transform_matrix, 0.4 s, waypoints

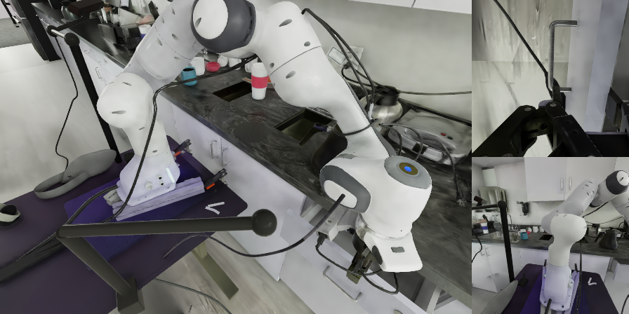R 209 -656 -52, 2 -12 -99, 100 3 1, 46. Camera -181 -624 549, 50 56 -67, 74 -67 0
matrix: -0.024 1.000 0.016 0.209 0.993 0.026 -0.116 -0.656 -0.116 0.013 -0.993 -0.052; gripper: 0.046

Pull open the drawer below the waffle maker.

matrix: -0.032 0.975 -0.221 0.119 0.995 0.010 -0.101 -0.653 -0.096 -0.223 -0.970 -0.047
